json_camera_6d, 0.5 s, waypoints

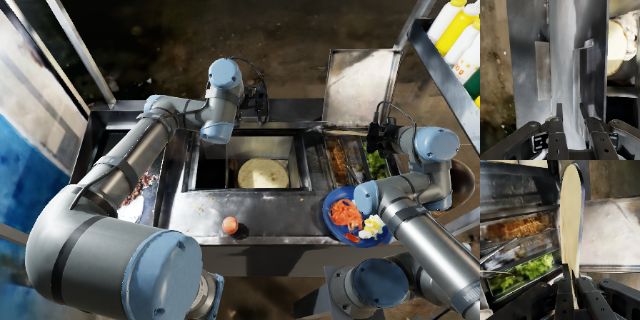R 459 -78 869, 8 -14 99, 6 -99 -15, 4. L -6 -157 912, 10 15 98, 0 99 -15, 20. Camera 1181, -2 -55 -83
{"right": {"position": [0.459, -0.078, 0.869], "rotation": [-0.995, -0.070, 0.067, 0.059, -0.987, -0.148], "gripper": 0.004}, "left": {"position": [-0.006, -0.157, 0.912], "rotation": [0.995, -0.012, -0.104, -0.004, 0.989, -0.151], "gripper": 0.020}}

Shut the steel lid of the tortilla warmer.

{"right": {"position": [0.459, -0.078, 0.869], "rotation": [-0.995, -0.069, 0.068, 0.059, -0.987, -0.147], "gripper": 0.000}, "left": {"position": [-0.005, -0.125, 0.912], "rotation": [0.997, -0.003, -0.079, -0.002, 0.998, -0.068], "gripper": 0.020}}
